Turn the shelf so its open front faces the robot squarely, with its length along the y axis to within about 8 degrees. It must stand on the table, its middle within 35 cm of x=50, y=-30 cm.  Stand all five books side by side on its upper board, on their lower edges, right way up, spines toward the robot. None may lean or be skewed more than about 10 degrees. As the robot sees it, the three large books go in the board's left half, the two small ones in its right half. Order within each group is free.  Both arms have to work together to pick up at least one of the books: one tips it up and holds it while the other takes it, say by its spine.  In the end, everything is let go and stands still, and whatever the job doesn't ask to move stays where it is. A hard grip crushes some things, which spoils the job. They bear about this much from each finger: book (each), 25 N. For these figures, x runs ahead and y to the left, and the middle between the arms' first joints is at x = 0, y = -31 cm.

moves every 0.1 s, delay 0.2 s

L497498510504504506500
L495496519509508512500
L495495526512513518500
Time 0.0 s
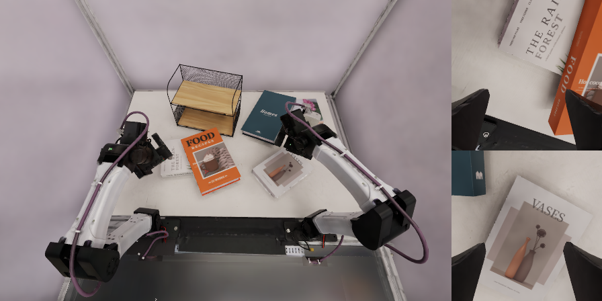C560 R564671353529578555588500453087 L434672338495589546581477554088

L497496531514516522500
L498497532514516523495
L498497532514515524495
L499495532515514524493
L500493532515514524500
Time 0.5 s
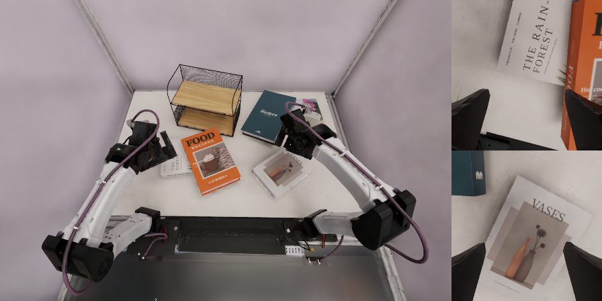C560 R564671353529578555588500453087 L436672344489582556592487537086

L501492531515514524494
L502491531515513524500
L503490530515513524495
L504490530515514524500
L505489529516514524495
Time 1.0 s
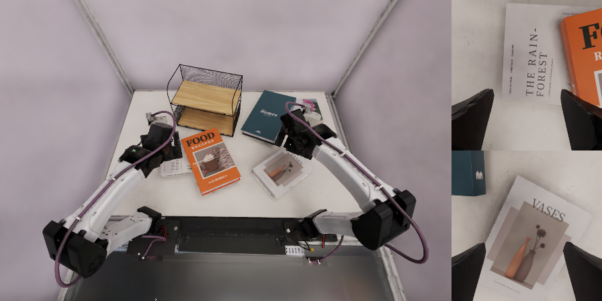C560 R564671353529578555588500453087 L439672352484570569598507516078

L506488529516514523500
L507487528516514523494
L508485529516513523500
L509485528516513523494
L510484527516513523500
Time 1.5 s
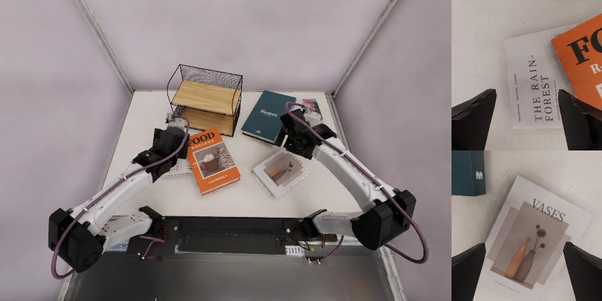C560 R564671353529578555588500453087 L443673359483556581595531498071

L511483526516513523495
L512481525517513522500
L514480525517513522494
L516480524517513522500
L518479523518514521500
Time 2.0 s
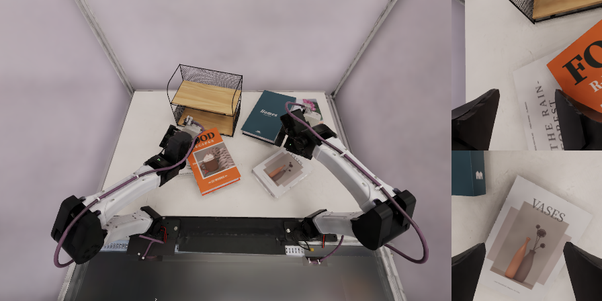C560 R564671353529578555588500453087 L448672366487541590581556486065

L519479522518514521500
L519479521518514521500
L521478521518515521500
L521479520518516521500
L521479519518517521500
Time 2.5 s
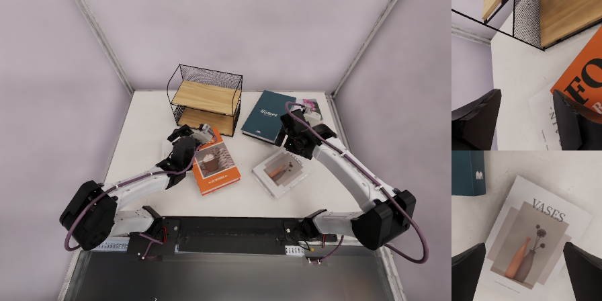C560 R564671353529578555588500453087 L454672372495526596560578482061

L521479518518517520500
L521478517519517520500
L518479516518516520500
L515482516518515520500
L514483518517514519500
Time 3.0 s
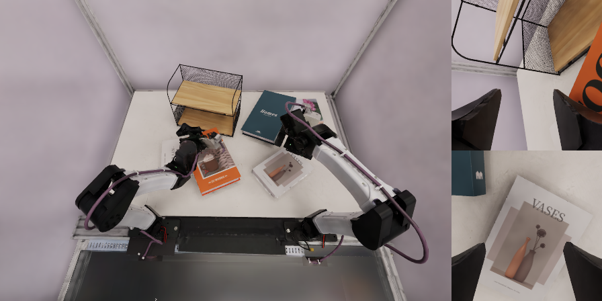C560 R564671353529578555588500453087 L461672378509514599533593483061

L515484519517514519500
L514484519515511514500
L513482519513508509500
L511479518512506505500
L510475518511505502500
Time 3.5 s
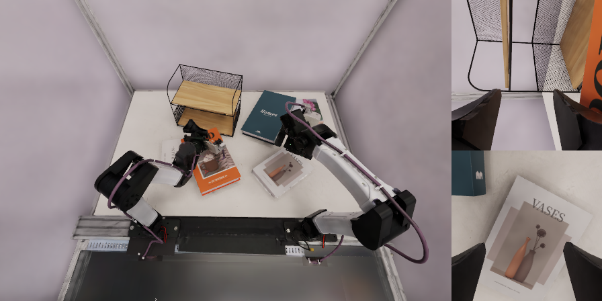C560 R564671353529578555588500453087 L465675384521509597506599489061

L508475517511503500500
L507478515509503500500
L507481515508502500500
L505482515508502500500
L504482514508502500500
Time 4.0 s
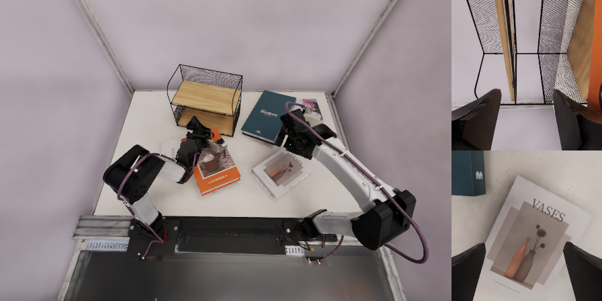C560 R564671353529578555588500453087 L467674388525507596500600493061

L503482511507502499500
L502481508507501498500
L503479507507501497500
L502480506507501497500
L502480506507501497500
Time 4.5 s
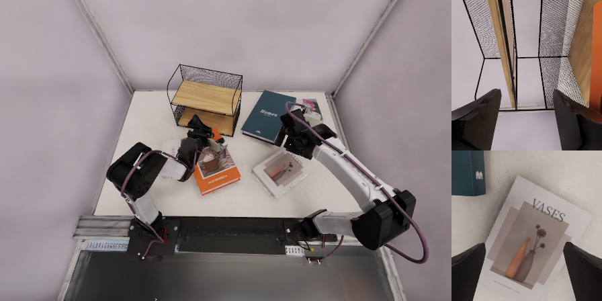C560 R564671353529578555588500453087 L468675390527507596498600494061

L501482505506500497500
L500488503505500498500
L500494502
hold
hold
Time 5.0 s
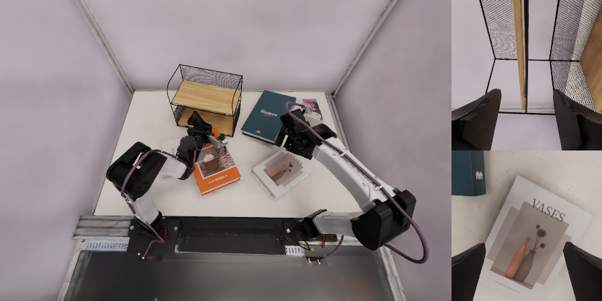C560 R564671353529578555588500453087 L469670392527500596500600500061

L500502500
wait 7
L504504510498501501493
L508507521496501502493
L509506530496501502489
L508507531496500502494
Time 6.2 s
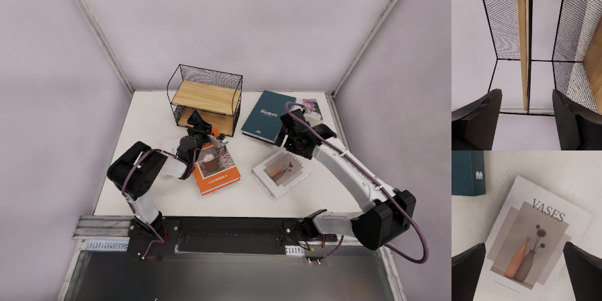C560 R564671353529578555588500453087 L469669393528499596501600501058

L507507528496500502492
L507507525497501501500
L506504524498500501493
L504501525500499500500
L502501517499499500460
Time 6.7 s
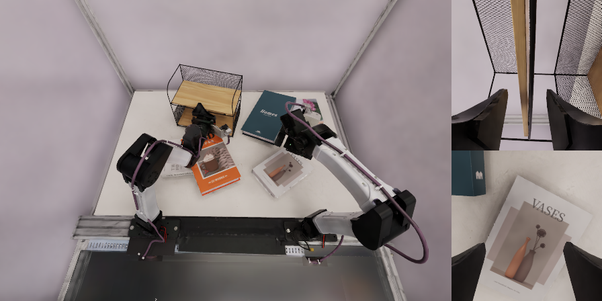C560 R564671353529578555588500453087 L473669405527500596500600500046

L501502509499500500460
L500504501498500500469
L500502500499500500490
L499502500499500500490
L499502500499500500490
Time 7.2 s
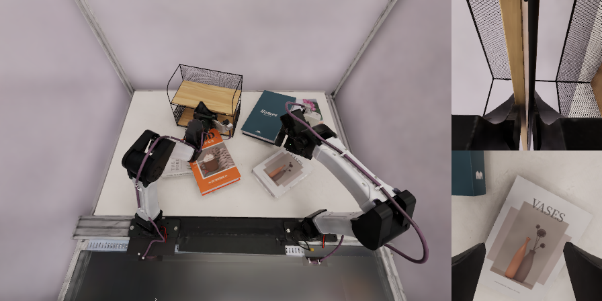C560 R564671353529578555588500453087 L473669410526499596500600500011

L490502506499499501490
L480503513498497501490
L470503519498495501490
L462503523498492501490
L455504524498489501490
L452504524498488501490
L451505524498487501490
L452505523498487501490
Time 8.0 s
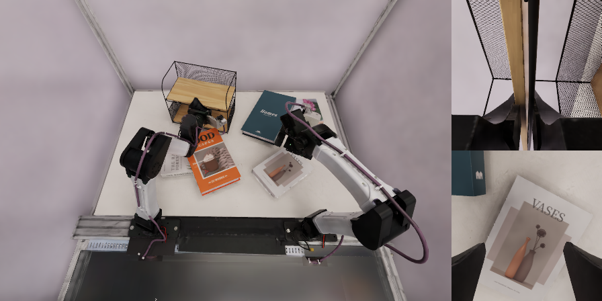C560 R564671353529578555588500453087 L466669417525500597500600500011

L453504522498487501490
L456504519498488501490
L463504515498489500490
L467504513499490500490
L471504511499491500490
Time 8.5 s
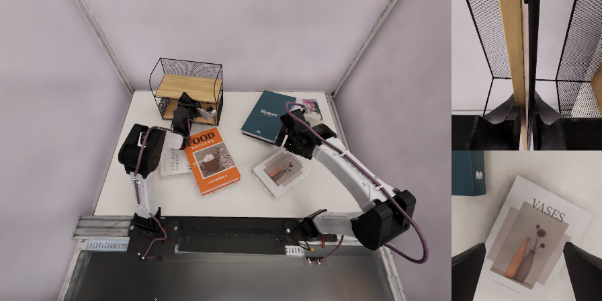C560 R564671353529578555588500453087 L452669425515500599500600500011

L473504509499492500490
L474503508499492500490
L475503506499492500490
L477502506499492500490
L477501505499492500490
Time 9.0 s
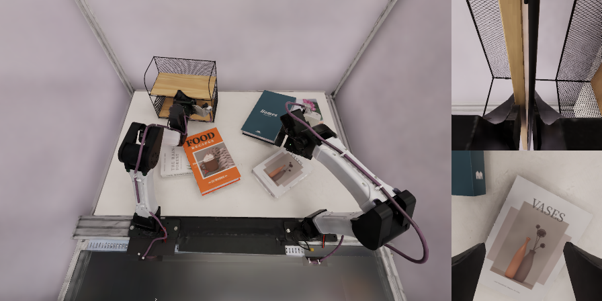C560 R564671353529578555588500453087 L446669429511500599500600500011

L477501505499492500490
L477500505500492500490
L479500504500492500490
L481501502500493500490
L483500501500493500490
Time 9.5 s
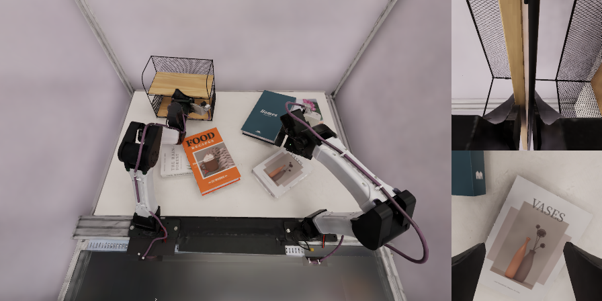C560 R564671353529578555588500453087 L444669431509500600500600500011

L484500501500493500490
L484500501500493500490
L484500500500493500490
L484500500500493500490
L486500500500494500490
L488500499500495500490
L492500499500496500490
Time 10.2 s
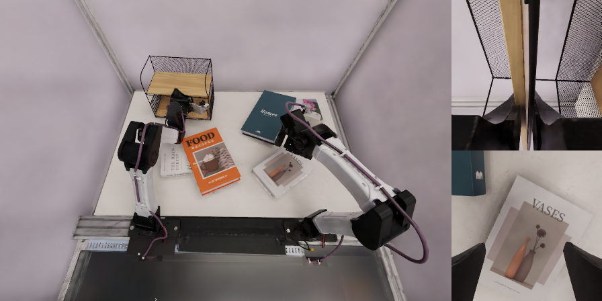C560 R564671353529578555588500453087 L442669431507500600500600500011

L496500499
hold
L503500500
L504500500
L504500500
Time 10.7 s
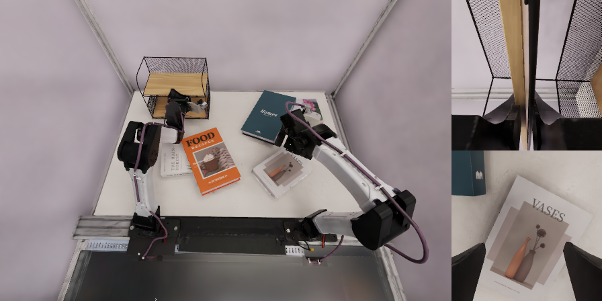C560 R564671353529578555588500453087 L438669431502500600500600500011

L504500500
L503501500
L503500500
L503500500
L503501500
L503500500500501500540
L503500500500501500540
L503500500500502500537
L506500501500503500505
L507500501500504500500
L506500501500503500500
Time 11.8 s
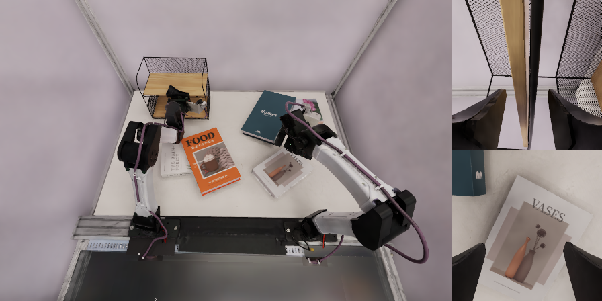C560 R564671353529578555588500453087 L437669431500500600500600500051

L505500500
L505500500
L503496486502501500500
L500491472504500499500
L499499459501499498500
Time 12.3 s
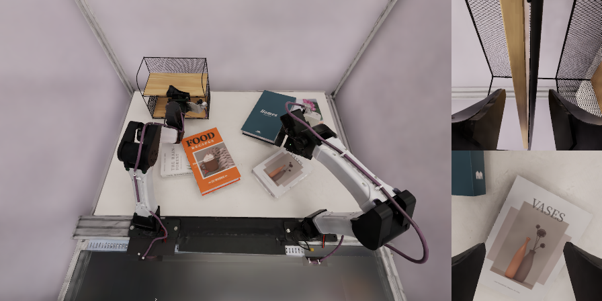C560 R564671353529578555588500453087 L438669431501500600500600500051

L499498453499499496500
L500486465502499495500
L500490463498498489500
L498493460494497483500
L498495458489496477506
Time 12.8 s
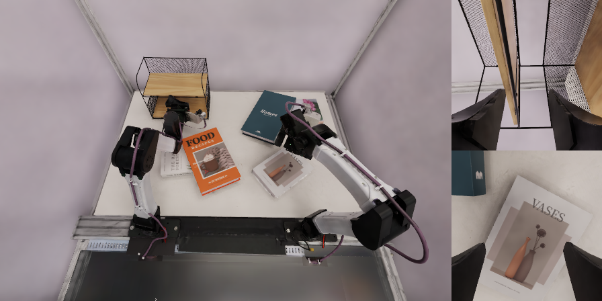C560 R564671353529578555588500453087 L438674420502505600500600495052

L500493462487496474506
R489501501505502506500 L500495469485496471508
R478502502510504512500 L499505470482496471500
R466505497513503516500 L499511470480496471506
R459502494516502520500 L501510471479496472500
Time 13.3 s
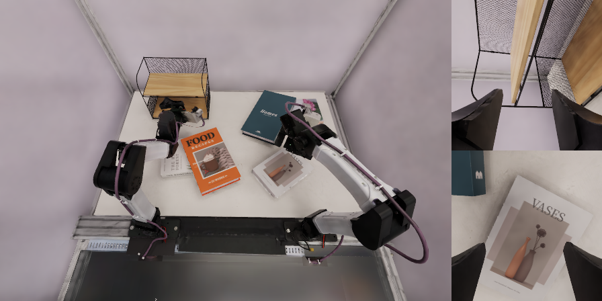C560 R563672353529578555588501453087 L438667408503513599524596487059

R457499493517502521500 L501504472480496471505
R459498493517502522500 L501496474482496471500
R460499494516502522500 L500490474483496471506
R462499494515502521500 L500490474483496471505
R463498495515503521495 L501490473482496471507
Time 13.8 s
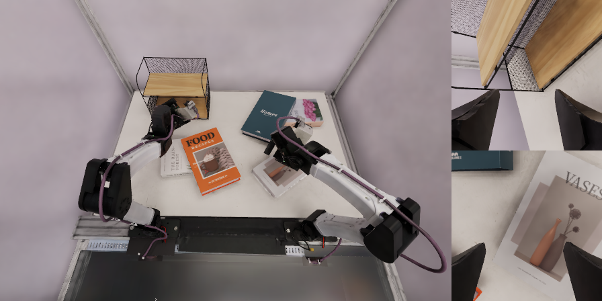C560 R551677347515575565587522455087 L438666400506533594551580469066

R464496495516504522495 L502490473481497471500
R466496495516505522494 L503489472481497471506
R467495494517506522500 L504487472482498471500
R467492495517506522500 L504486472482498471506
R468492495517506523500 L505485472482498472500
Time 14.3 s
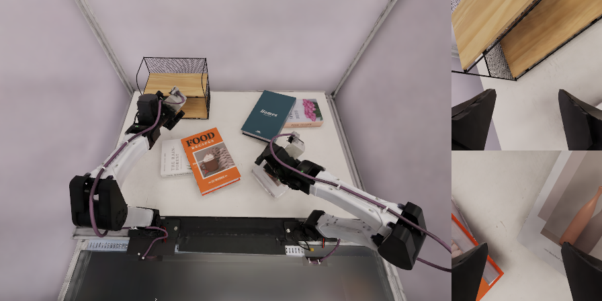C560 R538681340499568573581543460082 L436660394515546588574554459074

R469490496516506523500 L506483472482497472507
R470489496516506524500 L507483471483497472500
R469486496516505524500 L507484471482497471506
R470486495516504524500 L507485471482496471500
R470485494515502524495 L508484471482496471500
